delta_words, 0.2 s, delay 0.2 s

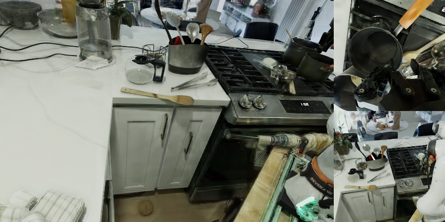R 840 250 944, 7 100 5, -88 8 -46, 45. Camera 445, 9 63 77, 99 -15 0

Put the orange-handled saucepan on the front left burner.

R left 4 up 3 away 6 tipright 1 close 1
